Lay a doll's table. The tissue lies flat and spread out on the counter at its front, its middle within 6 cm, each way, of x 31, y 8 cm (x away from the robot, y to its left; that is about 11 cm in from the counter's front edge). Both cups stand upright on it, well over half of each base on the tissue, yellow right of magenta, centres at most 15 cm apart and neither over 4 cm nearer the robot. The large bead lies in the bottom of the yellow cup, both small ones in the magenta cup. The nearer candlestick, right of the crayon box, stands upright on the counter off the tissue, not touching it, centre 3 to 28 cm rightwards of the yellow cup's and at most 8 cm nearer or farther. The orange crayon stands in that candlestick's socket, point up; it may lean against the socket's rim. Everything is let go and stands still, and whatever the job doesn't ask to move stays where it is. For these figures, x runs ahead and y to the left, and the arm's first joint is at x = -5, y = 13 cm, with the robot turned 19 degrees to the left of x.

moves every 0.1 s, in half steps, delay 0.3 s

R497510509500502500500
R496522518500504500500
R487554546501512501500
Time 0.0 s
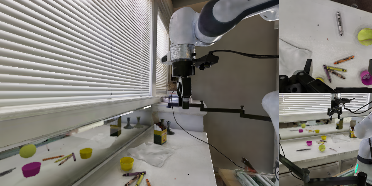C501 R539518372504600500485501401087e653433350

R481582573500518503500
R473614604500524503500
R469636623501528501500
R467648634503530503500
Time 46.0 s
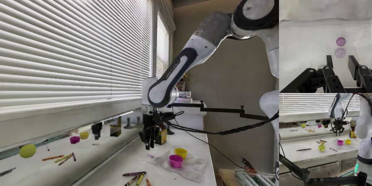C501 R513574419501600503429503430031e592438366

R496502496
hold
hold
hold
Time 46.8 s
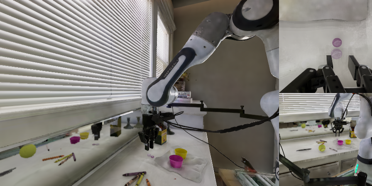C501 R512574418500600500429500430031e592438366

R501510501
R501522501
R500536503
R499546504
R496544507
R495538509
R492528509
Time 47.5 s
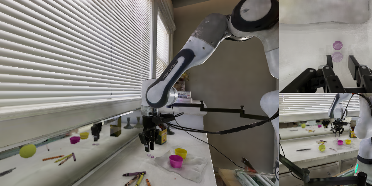C501 R513577417501600499428500430031e590439366

R492518509
R492512509
R493508507
R493506507
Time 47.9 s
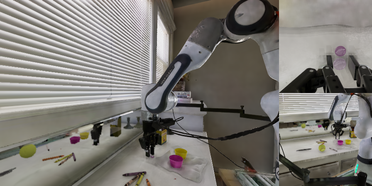C501 R513582417502600499428501430031e587441367

R493504507
R493502507
R493502507
R493502507
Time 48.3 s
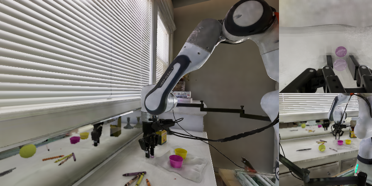C501 R513583417502600499429501430031e586442367

R496502504
R499502501501500501468
R501502499501500501468
R504502498500500500472
R506502500500500500481
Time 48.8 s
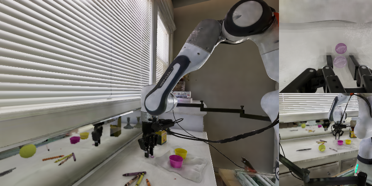C501 R512583418501600500429500430029e585442367

R504486498500500500481
R503470500500500500481
R528452496
R555432494
R607428488
R651428477
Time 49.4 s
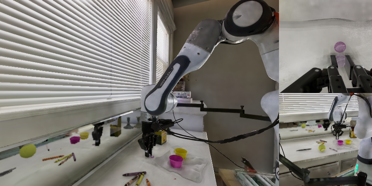C501 R511583419500600500429500430019e586441367

R673436468
R674442461
R653450460
R629456462
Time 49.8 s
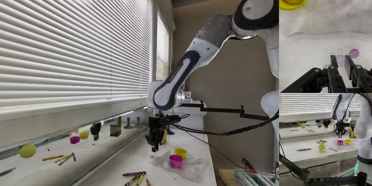C501 R523577420500600501429501429019e597437367

R593464469
R567470475
R541476483
R525482491
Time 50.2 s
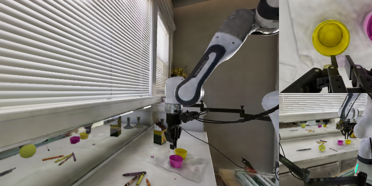C501 R544572417501600500429501429019e617431366

R517486494
R514488497
R514490500
R513488501
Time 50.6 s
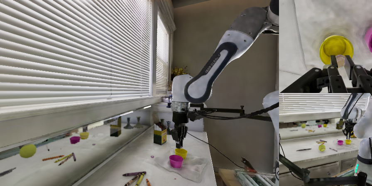C501 R549570414499600500429499429019e625430365

R511488500
R508490497
R504494496
R501498496
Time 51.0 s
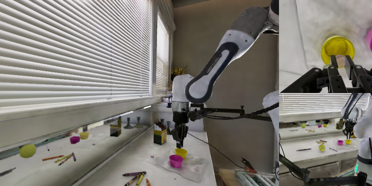C501 R550570415500600500429500430019e626430365

R498500496
R497502497
R497502500
R499502501
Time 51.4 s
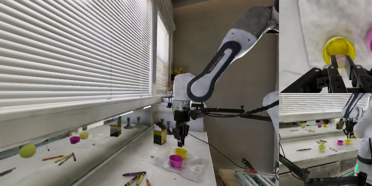C501 R551568415500600500428500430019e629430364

hold
hold
hold
hold
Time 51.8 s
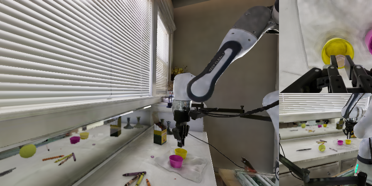C501 R551568414500600500429500430019e628430364

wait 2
R500518500
R501532499
R499542499501500499514
R494546500500500500506
R494520500500500503506
R496494502
R477462503
R460440504500500506500
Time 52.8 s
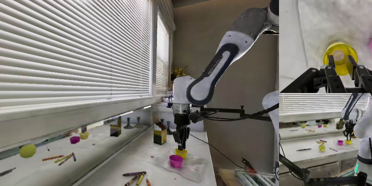C501 R552573414502600500429502430025e625430365

R419454501
R381476498
R355510493
R341538496
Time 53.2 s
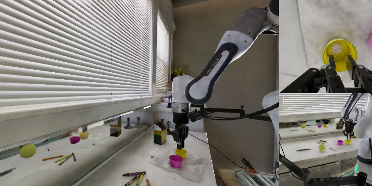C501 R550570415502600501429502429025e624430365

R356554501
R370558506
R403550510500498497505
R427536511499498499505
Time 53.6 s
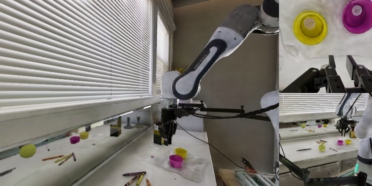C501 R532567413499600500429499430025e615431365

R454522508
R469510504
R480506498
R486504495
